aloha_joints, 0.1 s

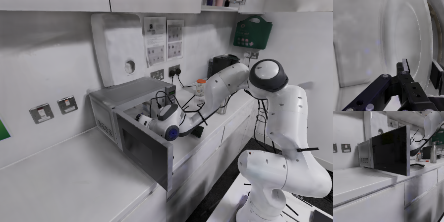R joints 114 -41 -100 -130 -146 131 30, 686 81 88, 93 -13 -34, -33 4 -94, 31. Camera 17 523 626, 60 -62 -51, -72 -70 0
[1.982, -0.721, -1.753, -2.272, -2.542, 2.278, 0.523, 0.36]

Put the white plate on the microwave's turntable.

[1.974, -0.712, -1.748, -2.282, -2.532, 2.282, 0.522, 0.36]
